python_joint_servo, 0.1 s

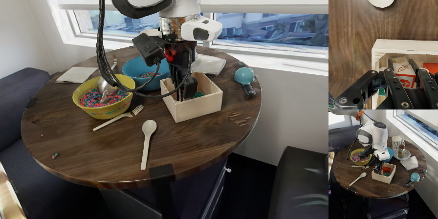R joints -6 24 -20 -107 8 129 -3, 569 -266 38, -4 -2 -100, 46 89 -4, 31. Camera 237 -578 362, 51 60 -61, 71 -70 -10
arm.servo_j([-0.111, 0.413, -0.344, -1.867, 0.135, 2.244, -0.048])
arm.gripper.move(0.031)

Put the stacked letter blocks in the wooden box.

arm.servo_j([-0.128, 0.417, -0.326, -1.877, 0.179, 2.281, -0.087])
arm.gripper.move(0.004)
